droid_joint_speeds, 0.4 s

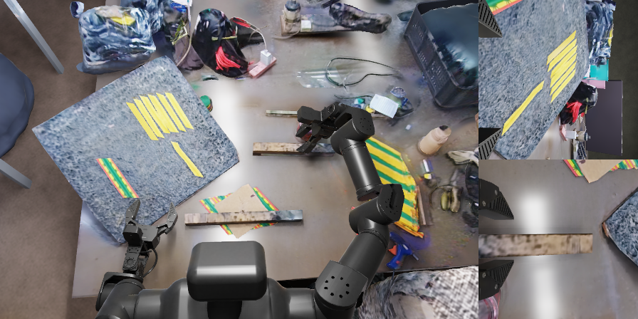R joints -62 -41 52 -58 3 13 86, 592 -278 103, 2 39 -92, 100 -6 0, 55. L joints 48 13 11 -143 15 16 -3, 373 242 138, 95 -12 -28, -13 -99 0, 108. Camera -18 -29 1301, 41 -1 -91, -3 -100 0

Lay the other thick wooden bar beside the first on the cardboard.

[-0.10, 0.11, 0.03, 0.30, 0.04, -0.17, 0.01, 0.48, 0.00, 0.00, 0.00, 0.00, 0.00, 0.00, 0.00, 0.00]
